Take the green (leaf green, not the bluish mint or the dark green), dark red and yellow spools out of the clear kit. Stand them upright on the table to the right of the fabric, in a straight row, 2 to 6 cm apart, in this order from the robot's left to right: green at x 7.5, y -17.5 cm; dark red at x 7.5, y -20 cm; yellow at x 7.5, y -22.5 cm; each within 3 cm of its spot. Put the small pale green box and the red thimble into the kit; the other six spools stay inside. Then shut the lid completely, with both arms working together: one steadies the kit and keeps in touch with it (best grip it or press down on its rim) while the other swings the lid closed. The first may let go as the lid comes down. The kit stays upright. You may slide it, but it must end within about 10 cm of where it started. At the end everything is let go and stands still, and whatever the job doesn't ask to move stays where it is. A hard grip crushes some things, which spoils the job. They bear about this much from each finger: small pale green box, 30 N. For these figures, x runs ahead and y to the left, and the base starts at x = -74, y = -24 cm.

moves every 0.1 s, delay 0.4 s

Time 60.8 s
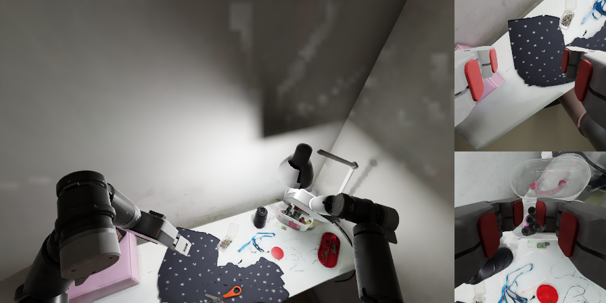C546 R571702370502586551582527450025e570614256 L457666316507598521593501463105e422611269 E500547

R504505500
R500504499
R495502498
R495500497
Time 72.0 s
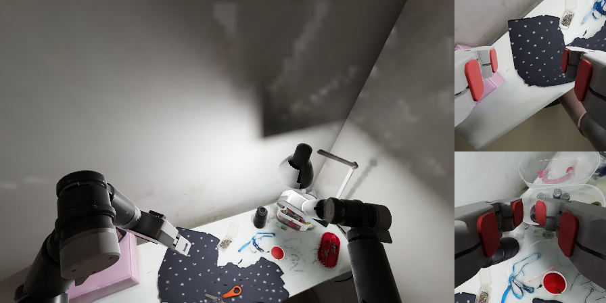C546 R564701366502586551582527450025e571615253 L457666316507598521593501463105e422611269 E500547

hold
hold
hold
hold
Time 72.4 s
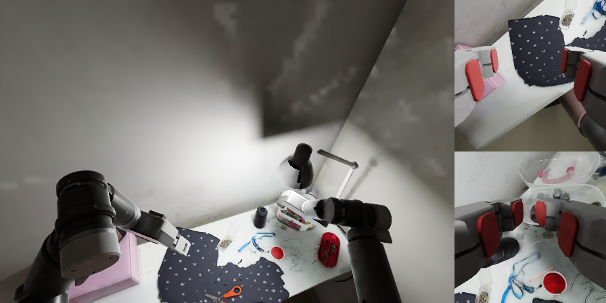C546 R564701366502586551582527450025e571615253 L457666316507598521593501463105e422611269 E500547

hold
hold
hold
hold
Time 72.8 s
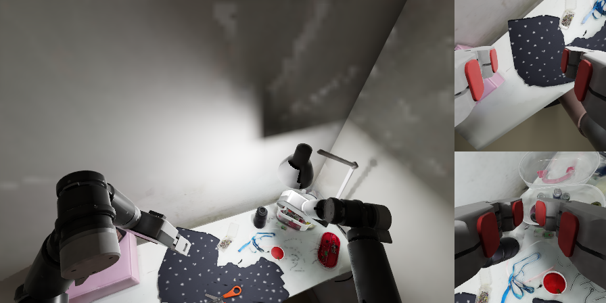C546 R564701366502586551582527450025e571615253 L457666316507598521593501463106e422611269 E500547

hold
hold
hold
hold
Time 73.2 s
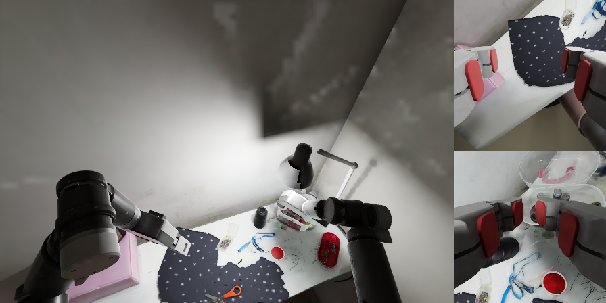C546 R564701366502586551582527450025e571615253 L457666316507598521593501463105e422611269 E500547

hold
hold
hold
hold
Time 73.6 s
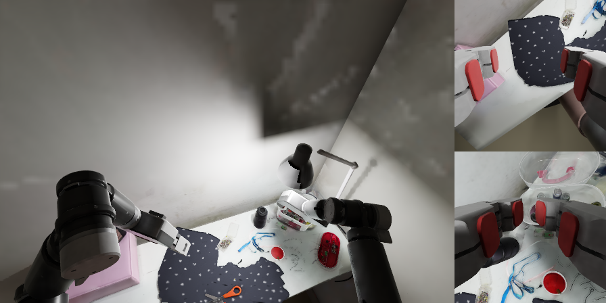C546 R564701366502586551582527450025e571615253 L457666316507598521593501463105e422611269 E500547

hold
hold
hold
hold
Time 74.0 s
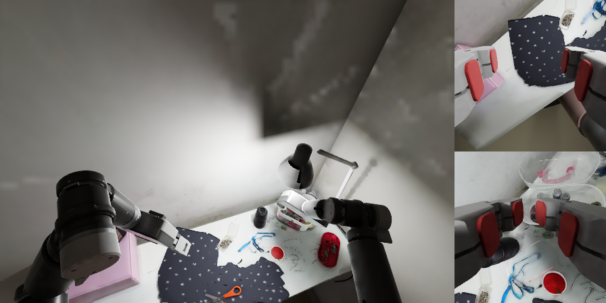C546 R564701366502586551582527450025e571615253 L457666316507598521593501463106e422611269 E500547

hold
hold
hold
hold
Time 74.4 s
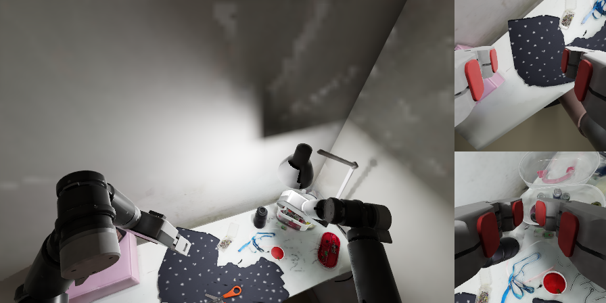C546 R564701366502586551582527450025e571615253 L457666316507598521593501463105e422611269 E500547

hold
hold
hold
hold
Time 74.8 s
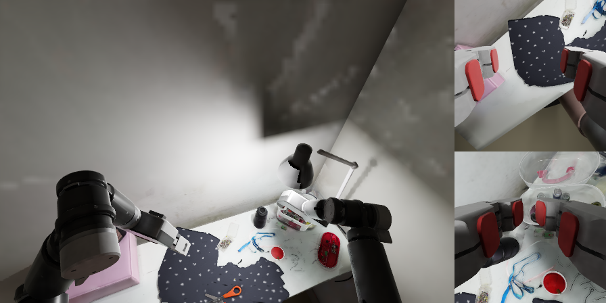C546 R564701366502586551582527450025e571615253 L457666316507598521593501463105e422611269 E500547

hold
hold
hold
hold
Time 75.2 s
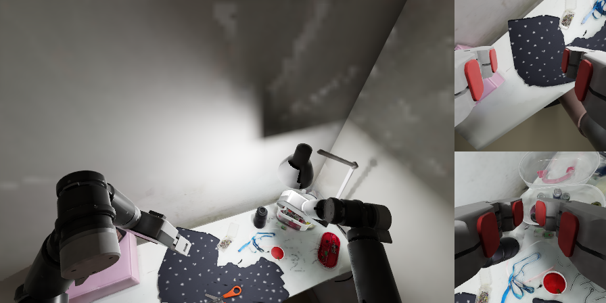C546 R564701366502586551582527450025e571615253 L457666316507598521593501463105e422611269 E500547

hold
hold
hold
hold
